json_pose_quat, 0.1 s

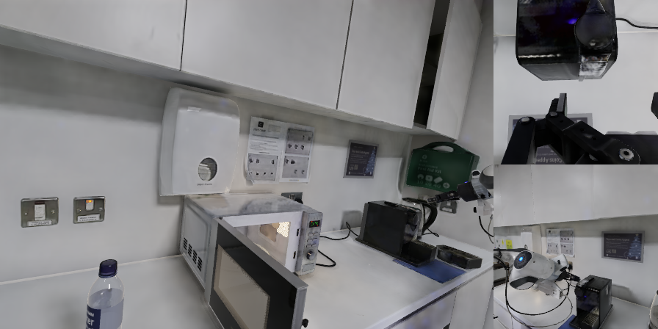R 405 -316 311, 86 3 -51, -3 100 2, 88. Camera -103 966 483, 85 -51 -10, -50 -86 12
{"arm": {"position": [0.405, -0.316, 0.311], "rotation": [0.494, -0.008, 0.869, 0.013], "gripper": 0.088}}

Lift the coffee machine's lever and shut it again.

{"arm": {"position": [0.409, -0.322, 0.311], "rotation": [0.497, -0.014, 0.867, 0.010]}}
